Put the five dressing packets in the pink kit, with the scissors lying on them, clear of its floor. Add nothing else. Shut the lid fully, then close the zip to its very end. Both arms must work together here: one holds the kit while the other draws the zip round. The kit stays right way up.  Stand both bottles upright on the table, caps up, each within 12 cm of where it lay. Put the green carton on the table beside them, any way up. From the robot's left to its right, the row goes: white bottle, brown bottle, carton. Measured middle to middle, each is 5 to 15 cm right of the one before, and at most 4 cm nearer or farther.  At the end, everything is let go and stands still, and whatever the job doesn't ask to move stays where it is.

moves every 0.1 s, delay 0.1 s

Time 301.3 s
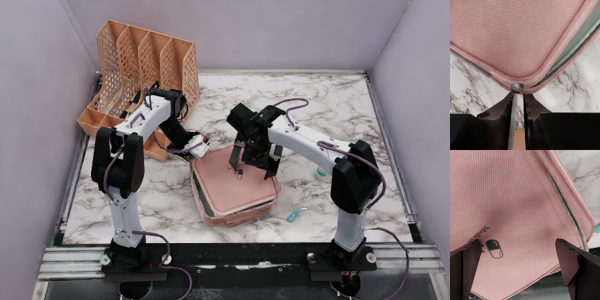C560 R522715356504599512596500471088 L473720365549582470449499414011

R523553487488499484500 L508501502501477494490
R523553487488499484500 L511502506501476493490
R523553487488499484500 L514503509501475493490
R523553487488499484500 L515504510502475492490
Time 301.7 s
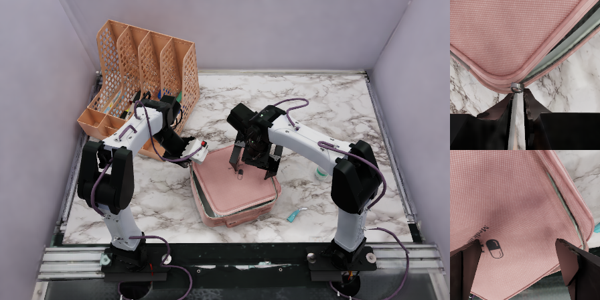C560 R522715356503599512596500471088 L471719360552583479463499407011

R523553487488499484500 L516504509502476492490
R523553487488499484500 L515505510502477493490
R524553487488499484500 L514505510502478493490
R524553487488499484500 L515506510502480493490
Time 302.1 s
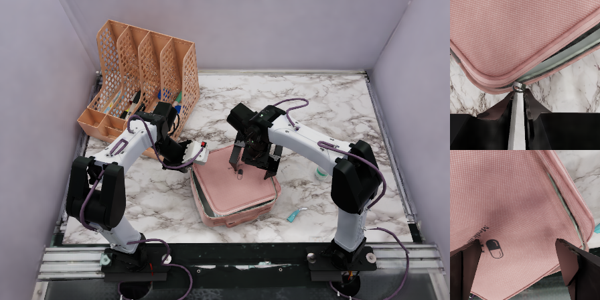C560 R521715356503599513596501471088 L471719356557582491486499401011

R524553487488499483500 L515506510503481494490
R524553486488499483500 L515505510503482494490
R524553486488499483500 L515505511504483495490
R524552487489499483500 L515505510504484495490
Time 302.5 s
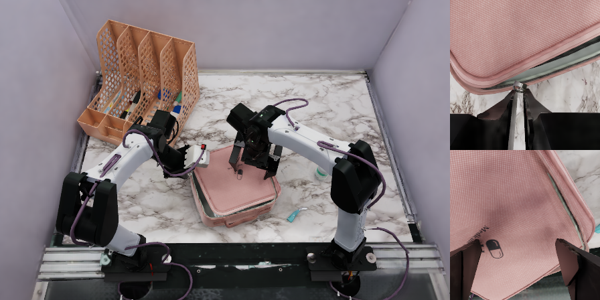C560 R521715356503599512596501471088 L472720351559581499500498400011

R525552487488499483500 L515504510504484495490
R525553487488499483500 L516504509504485496490
R525553487488499483500 L516504507504485496490
R525552487488499483500 L517504505504486496490
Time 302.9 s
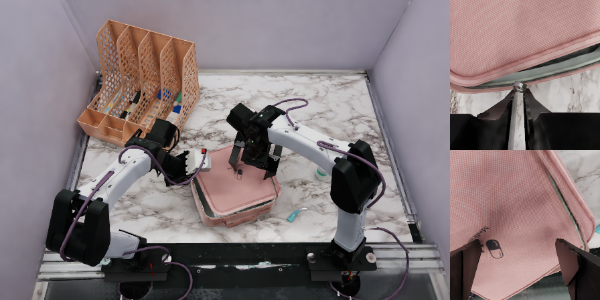C560 R521715356503599512596501471088 L473720347558581506512499401011

R525552487488499483500 L518504503504487496490
R525552487488499483500 L519504501504490496490
R525552487488499483500 L519504498503492496490
R525552487489499483500 L519504496503494496490
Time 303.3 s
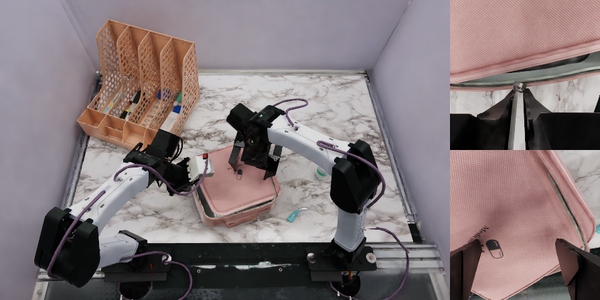C560 R521715356503599512596501471088 L475720341558581512522499402011

R525552487489499483500 L520504495503496496490
R526553487489499482500 L520504493503497497490
R526554488489499482500 L520505492503498497490
R527554488489499482500 L520505492502498497490
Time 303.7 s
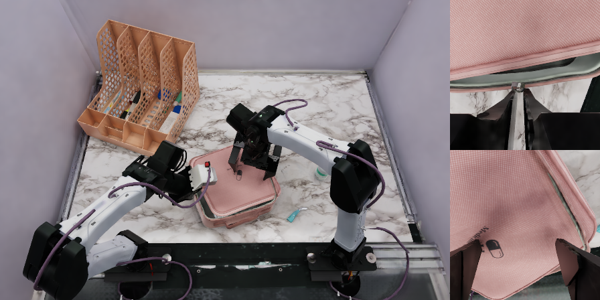C560 R521715355502599511596501472088 L477721334557581514525499403011

R527553489489500482500 L520504493502497497490
R528553489490500481500 L519504494502496497490
R528553489490500481500 L518504496502495498490
R528553489490499481500 L516505497502495498490
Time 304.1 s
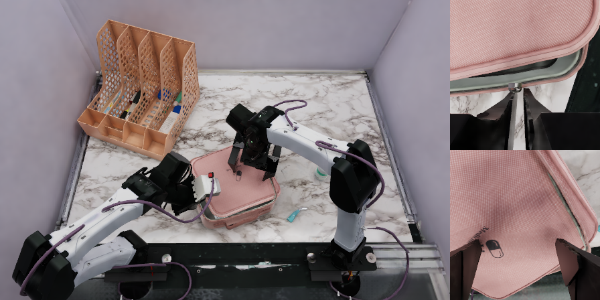C560 R520716355502599510596501472088 L480721327559580514524499403011

R529553490490500481500 L516505498501494499490
R529553490490500481500 L515506499501493499490
R530553490490500481500 L515506499501493499491
R530553491490500481500 L514507500501491499491
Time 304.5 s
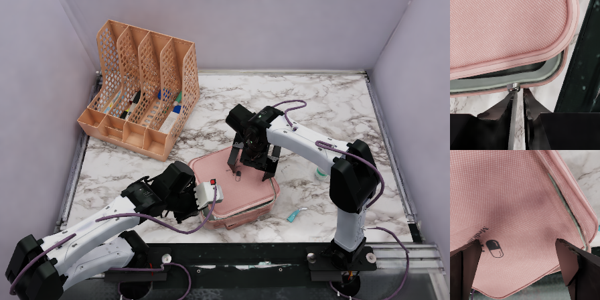C560 R520716355501599510596502472088 L481721323558580516528499404010

R530553491490500481500 L514507499500490500491
R530552491491500480500 L514507500500488500490
R530553491491500480500 L513508501500486501491
R531552491491500480500 L513508503500483501491
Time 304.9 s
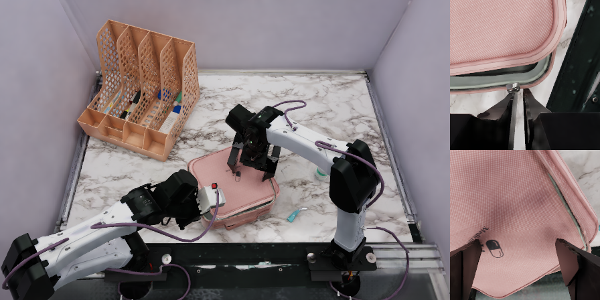C560 R520716354501600510596502472088 L483721319557580519534499406010

R531552491491500480500 L512509504501481501491
R531552491491500480500 L512510506501479501491
R531552491491500480500 L511511507501476501491
R531552491491500480500 L510511509501474502491
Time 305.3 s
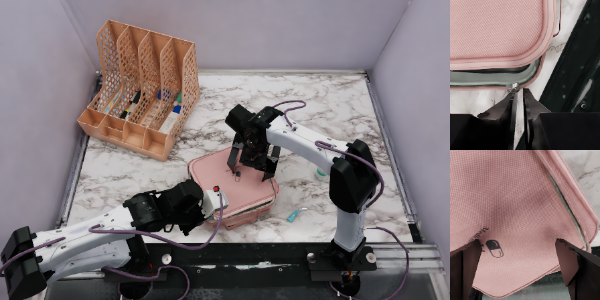C560 R520716354501600510596502472088 L484721316554580525543499410010

R531552491491500480500 L509512510501471503491
R531552492491500480500 L508512512501469504491
R532552492491500480500 L508512514502468504491
R532551492491500480500 L508510515503467504491
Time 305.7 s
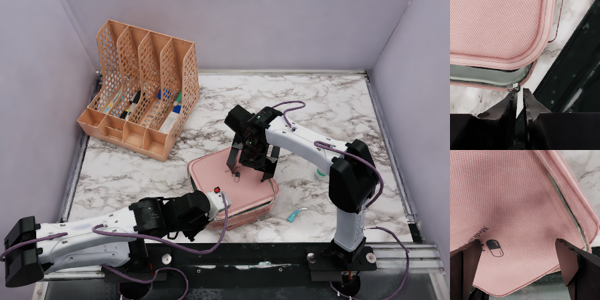C560 R519716354501600509596501472088 L486723314549582531557497418010

R533550492491500480500 L507508516504465504491
R533550492491500481500 L505508518505464505491
R533550492491500481500 L503509518506463505491
R533550492491499481500 L503509519507463505490
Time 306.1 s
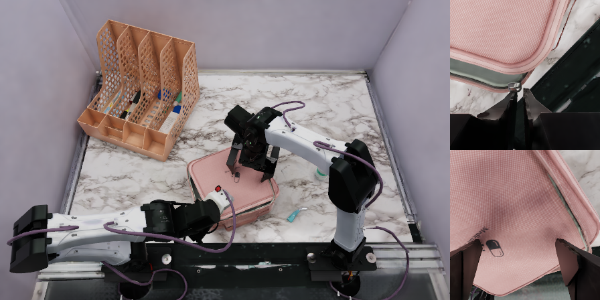C560 R519716354501600509596501472088 L488723313540583538573496432011

R533550492491499481500 L503510520508463505490
R533550492491499480500 L503509520508464505490
R533550492491499481500 L503509520509464505490
R533550492491499481500 L502509521511465505490
